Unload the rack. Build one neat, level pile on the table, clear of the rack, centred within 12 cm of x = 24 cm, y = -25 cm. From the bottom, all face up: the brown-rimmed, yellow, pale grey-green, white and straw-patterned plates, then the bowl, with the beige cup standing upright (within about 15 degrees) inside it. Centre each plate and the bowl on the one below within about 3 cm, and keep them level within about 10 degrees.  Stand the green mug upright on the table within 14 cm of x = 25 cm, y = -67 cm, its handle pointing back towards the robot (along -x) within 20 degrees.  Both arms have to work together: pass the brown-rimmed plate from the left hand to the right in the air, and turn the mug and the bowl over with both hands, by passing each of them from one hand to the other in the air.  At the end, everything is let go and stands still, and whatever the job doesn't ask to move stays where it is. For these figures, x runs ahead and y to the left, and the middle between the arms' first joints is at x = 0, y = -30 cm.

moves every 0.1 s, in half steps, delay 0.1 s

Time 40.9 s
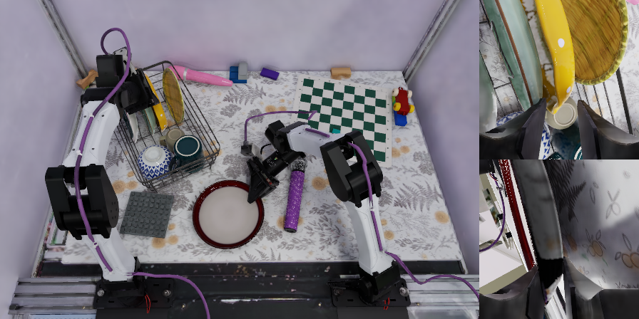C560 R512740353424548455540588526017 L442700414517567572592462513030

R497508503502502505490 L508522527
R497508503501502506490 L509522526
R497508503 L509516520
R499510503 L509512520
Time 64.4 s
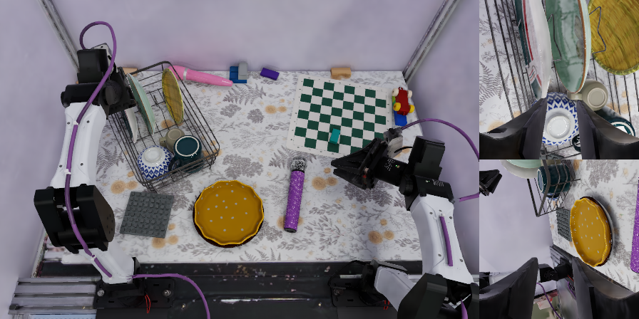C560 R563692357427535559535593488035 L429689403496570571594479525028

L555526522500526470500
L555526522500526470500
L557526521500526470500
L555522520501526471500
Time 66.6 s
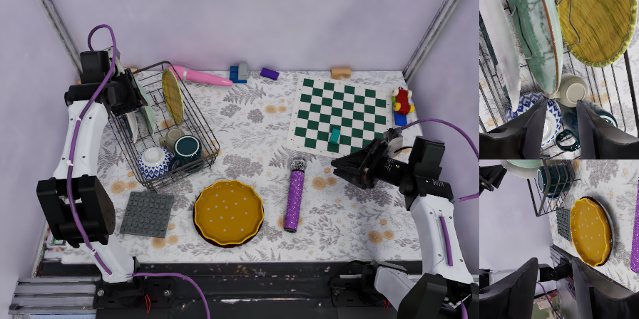C560 R563692357427535559535593488036 L436693406514570570593466515028

L497494503
L497496503
L499498503
hold
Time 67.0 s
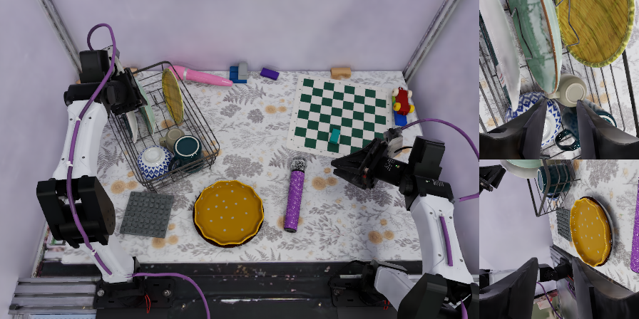C560 R563692357427535559535593488036 L436692406514570570593466515028

hold
L499512512
L499526522
L501540537
L503550547
L502554545
L505556541
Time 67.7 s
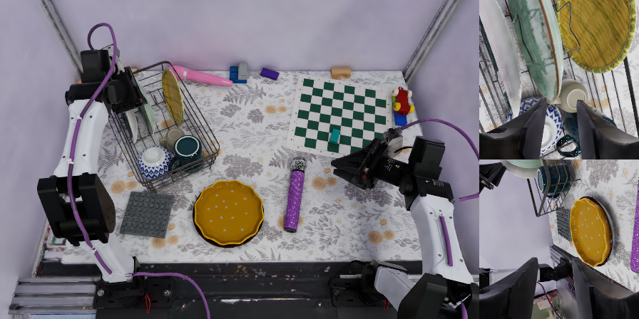C560 R563692357427535559535593488036 L435694409513569571593467515028

L508546538
L510540537
L511542535
L510538528
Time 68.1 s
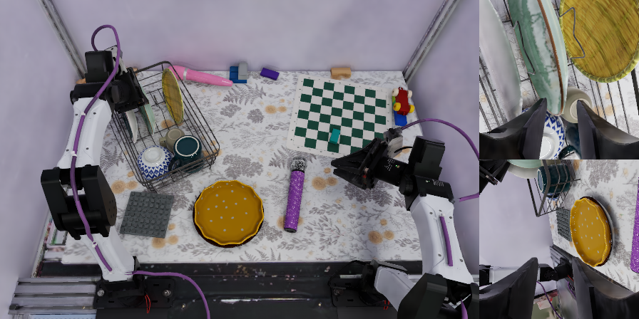C560 R563692357427535559535593488036 L435698412513570571593467515028

L510534528
L510532528
L511534530
L511536530
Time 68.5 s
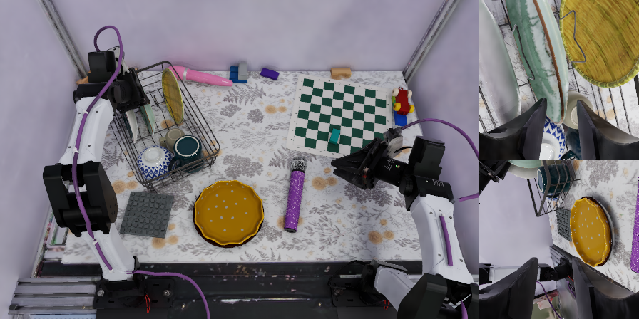C560 R563692357427535559535593488036 L436700414513570571593467515028

L509532526
L509524525
L509520520
L508518518
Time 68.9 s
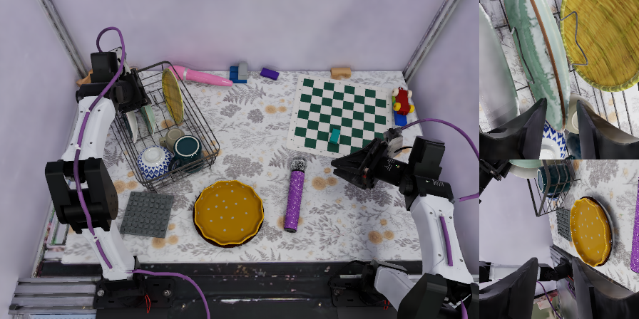C560 R563692357427535559535593488036 L436702415513570570593468515028

L508520518
L510522518
L508520514
L506514508
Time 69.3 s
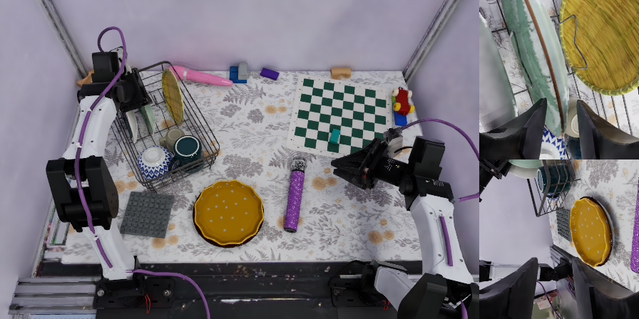C560 R563692357427535559535593488036 L436703417513570570593467515028

L502504504
hold
hold
hold
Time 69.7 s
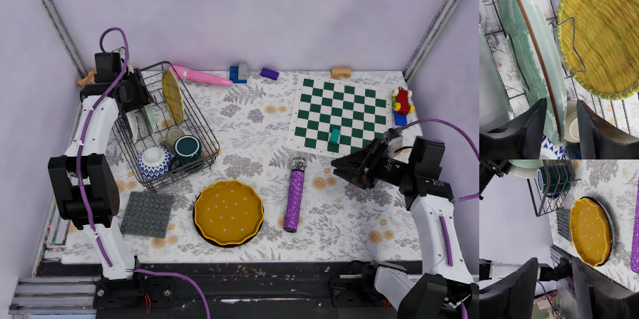C560 R563692357427535559535593488036 L437704418514570571593467515028

hold
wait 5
L498502496500502500472
L498502496499502498472
L498502496500502500482
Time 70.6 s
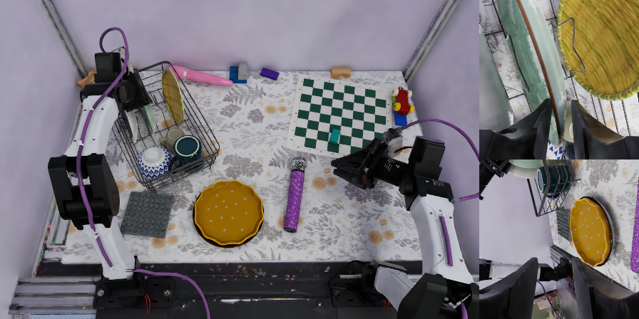C560 R563692357427535559535593488036 L437704418513569571593467515012

L498502496498502501494
L501502497500502500494
L499502498500502500494
L493500494501502493493
L490500491505502487493
L489496490509502481494
L486494489510502478493
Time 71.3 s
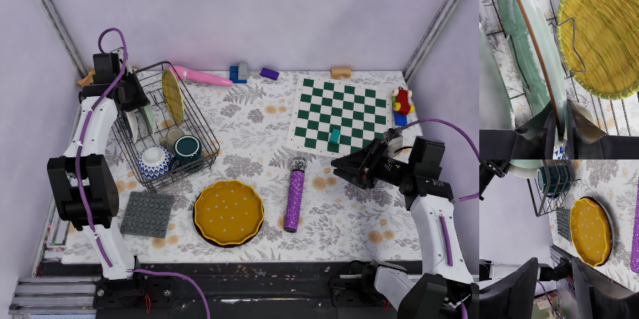C560 R563692357427535559535593488036 L436704417515568572592465514007

L492490491505502482493
L499486494503500488493
L504480494501500493493
L507472490501500493493
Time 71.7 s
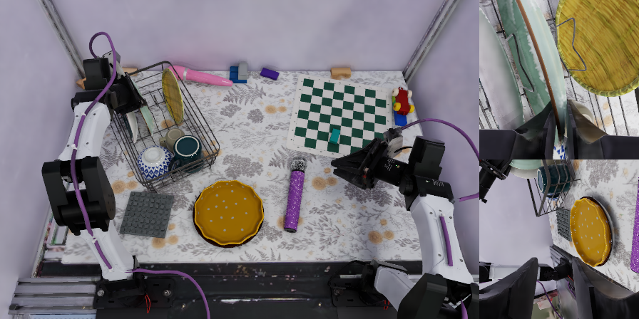C560 R563692357427535559535593488036 L434704416519565573590459512007

L507464486503500492493
L509456481502500490493
L513444475502500490493
L519434468504500489493
L522424462504500489493
L526418460506502489493
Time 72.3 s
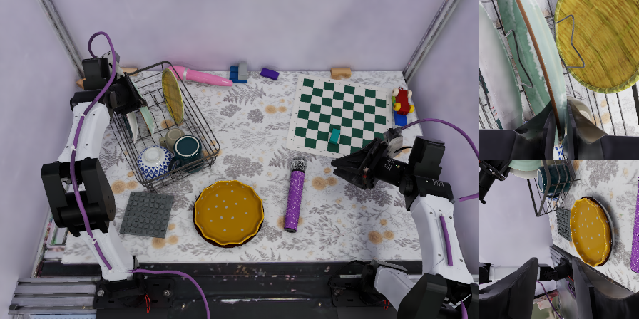C560 R563692357427535559535593488036 L435702415520566573590458513007

L527412462509502492493
L525406467511500495493
L522398471514498496493
L521390473517498499493
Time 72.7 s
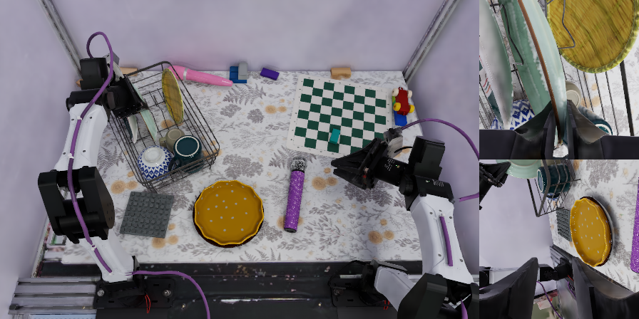C560 R563692357427535559535593488036 L438699408523569569588455515007

L519374474520498500493
L518358477524498500493
L518340477524496500493
L514356487527498501493
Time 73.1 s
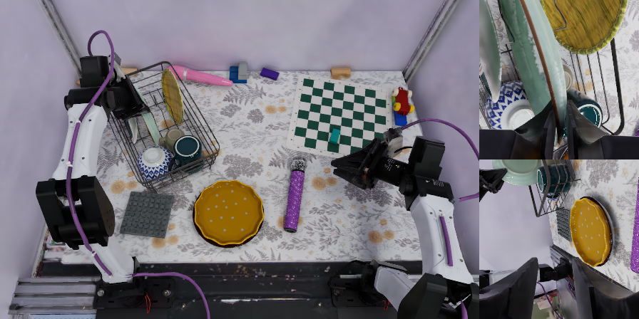C560 R563692357427535559535593487036 L440694402524571566588455517007

L515354489527498501493
L511382495526498499493
L508402499523498498493
L506416504524498500493
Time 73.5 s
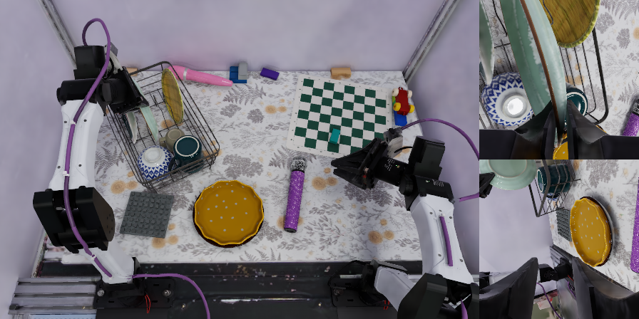C560 R563692357427535559535593487036 L442684400523570567588455516007

L505420507524498500493
L505418511527500501493
L506416513529500501493
L506418515529500501493
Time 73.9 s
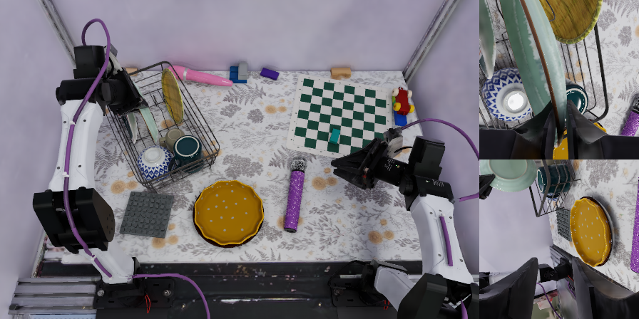C560 R563692357427535559535593487036 L442683399523571567588455518007

L506432513524500500493
L504458514517500499493
L500486515509500500493
L498510514
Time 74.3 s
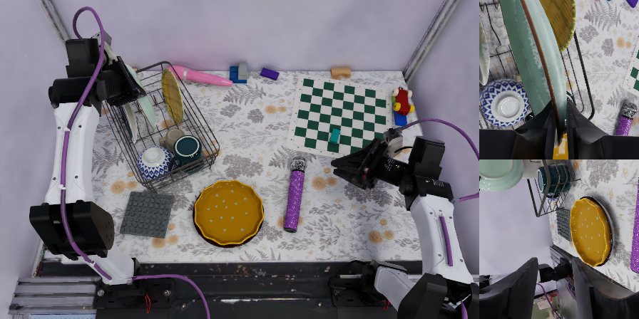C560 R563692357427535559535593487036 L443672399522562575588454512007

L498518510
L499518507
L499518507
L499520507
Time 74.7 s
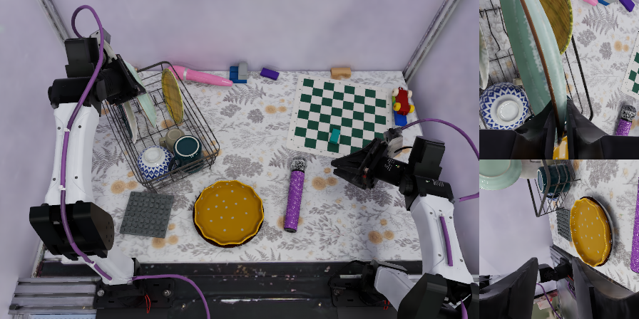C560 R563692357427535559535593487036 L443671400522561576588454512007

L500520504
L499516503
L499510498
L499508498
